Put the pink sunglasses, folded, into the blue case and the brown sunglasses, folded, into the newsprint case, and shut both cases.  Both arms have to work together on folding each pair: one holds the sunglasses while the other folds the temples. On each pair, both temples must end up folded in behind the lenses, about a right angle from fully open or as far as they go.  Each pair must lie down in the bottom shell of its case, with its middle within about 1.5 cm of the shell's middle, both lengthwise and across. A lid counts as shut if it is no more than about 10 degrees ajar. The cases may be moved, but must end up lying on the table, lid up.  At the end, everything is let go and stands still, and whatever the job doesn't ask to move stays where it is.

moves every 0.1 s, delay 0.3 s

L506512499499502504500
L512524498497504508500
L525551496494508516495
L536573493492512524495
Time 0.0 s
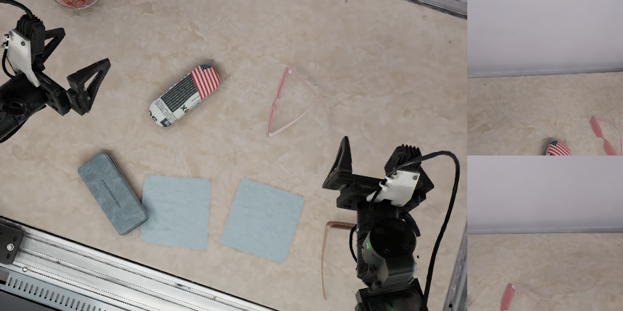C582 R555707280512530595598515484095 L447703319565530570576471442095

L542587491491514529495
L542591490492516531500
L541585490493516530500
L541575491494516528500
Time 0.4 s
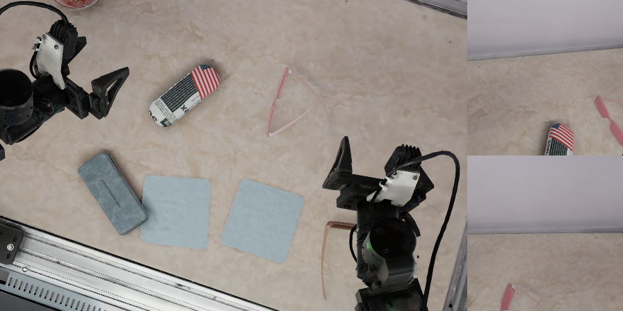C582 R555707280512530595598514484095 L454717318564544563576478439090

L538552495496514521500
L532536496498512516500
L518515498500508509500
L511499500501505504500
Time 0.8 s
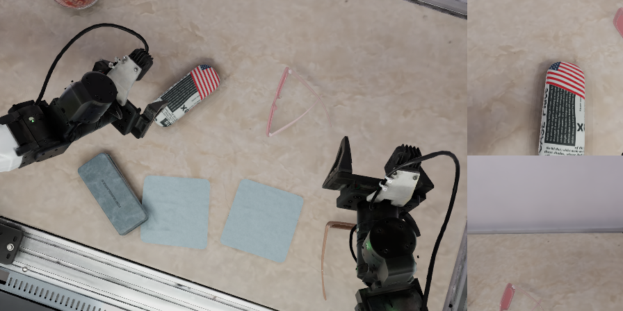C582 R555707280512530595598514484095 L466750314553571547571494429089

L507491500502504501500
L507489501502503500500
L507490501502503499500
L506490501502502499500
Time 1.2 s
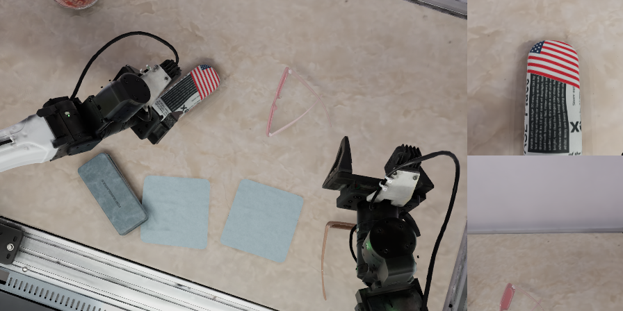C582 R555707280512530595598514484095 L470759313547578541566500425089

L506491501
L504495500
L502498499
hold
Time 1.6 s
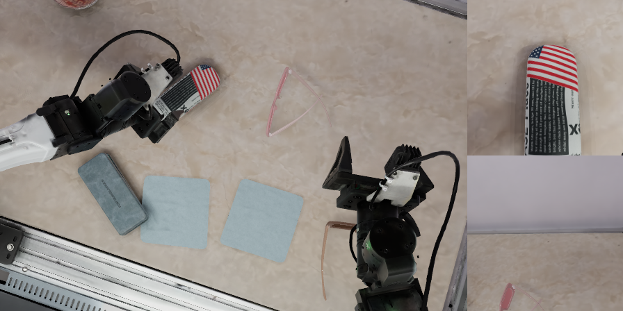C582 R555707280512530595598514484095 L471757313548577542565501424089

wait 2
L501507501
L503513503
L507528505
L511543507500501500500
L512549508
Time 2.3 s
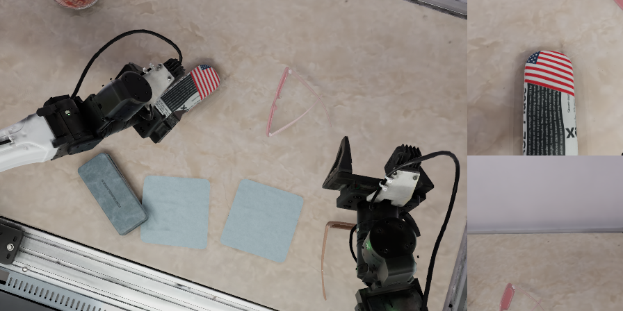C582 R555707280512530595598514484095 L472756313549577542564501423089

L511549508
L507536507
L506523507501500497500
L503511505501500497500
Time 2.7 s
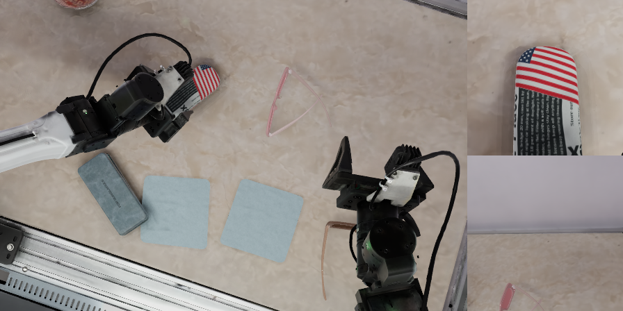C582 R555707280512530595598514484095 L475767315547578541564502423089

L500507504
L498507502
L496508501
L496509500
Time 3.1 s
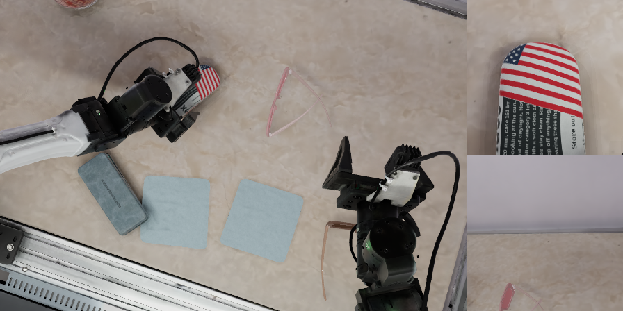C582 R555707280512530595598514484095 L478773316549577541563501422089

L495509500
L495509500
L496508499
L498504500
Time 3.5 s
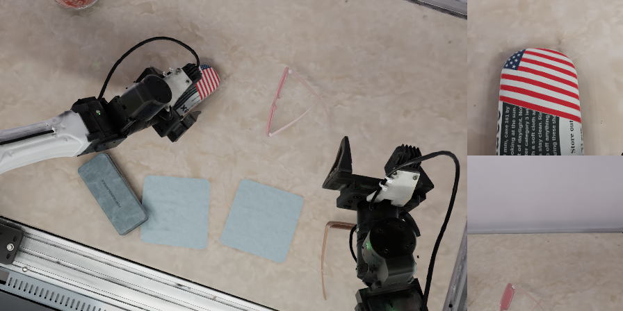C582 R555707280512530595598514484095 L478773316550576541563501422089

hold
L499499502
L499499502
hold
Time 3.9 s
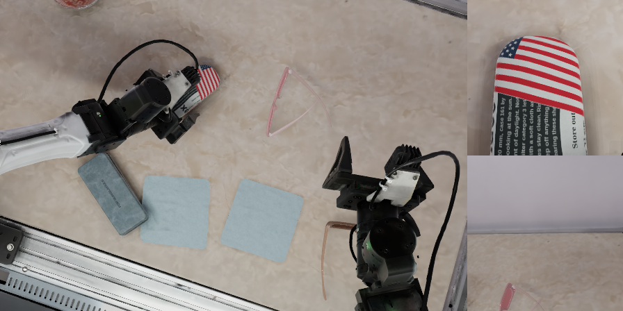C582 R555707280512530595598514484095 L478775316549577540563501422089

hold
hold
hold
hold
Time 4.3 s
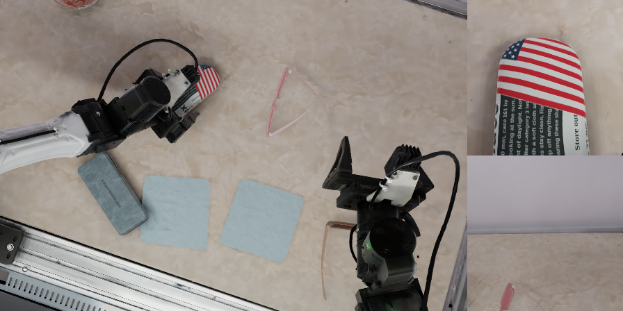C582 R555707280512530595598514484095 L478775316549577541563501422089

L498499501500500500490
L497499503500500500490
L497499503500500500463
L498499502500500500469
L499499500500500500479
L499499499500500500493
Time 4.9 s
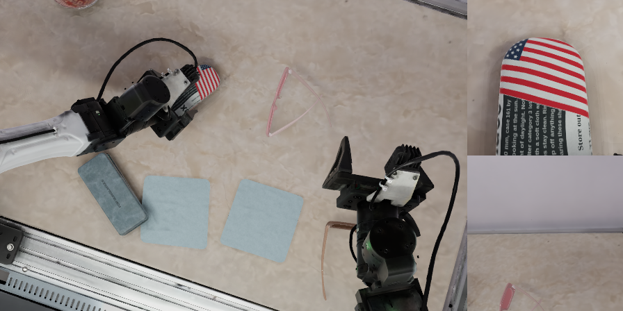C582 R555707280512530595598514484095 L477775317549577541563501422075

L499499499500500500493
L499499499500500500493
R494506503500496500500 L500491499
R488511506500492500500 L500483498500501500490
R473525511501483500494 L504471488500510498490
R460533515503474500494 L509458478500519496490
R448540512506466499493 L517449465501532492490
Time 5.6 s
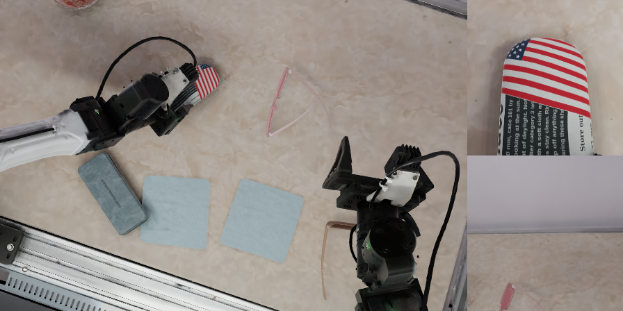C582 R555707280511530595598515484095 L477775317549577541563501422056

R442537508509460499500 L525444456502541488490
R441529497514457500495 L528447448502548486490
R441521489518455501500 L528454442501552487490
R444516475521455501500 L528456439501554487490
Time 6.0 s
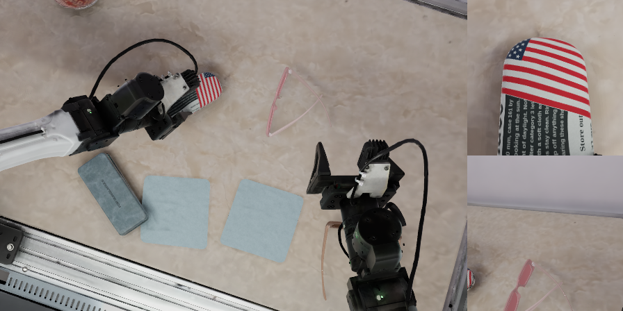C582 R545723282490535593599515505088 L478769311556577531549499413056

R446512466522454501500 L530451438501555485490
R453506456524455501500 L532443439501555483490
R458502450525457501500 L531445439500555483490
R468496455523464502500 L523460443499548487490
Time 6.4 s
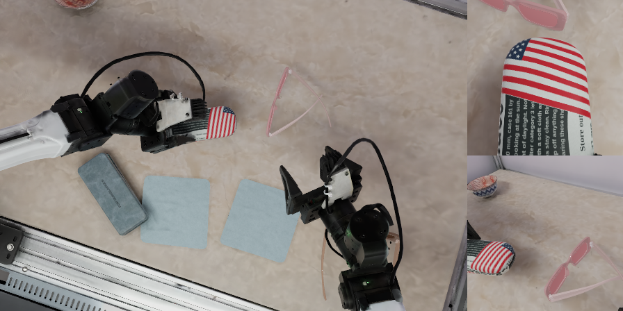C582 R530738277454530584589515543085 L484761297570572501507494400056

R475492462521471502500 L515475448497541491490
R484486477517481501500 L504487461496528495490
R491487487513488501500 L501489473496518497490
R496489494509494500500 L500488482497510497490
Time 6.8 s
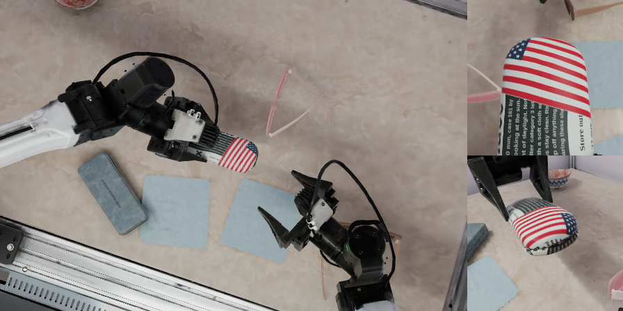C582 R520745264426519565567509574085 L493746284573562470462500407056

R498492497506496500500 L502486486497507497490
R499496498504498500500 L504486489497506496490
R500497498503498500500 L505486489497505496490
R500497499 L505487491497504497490
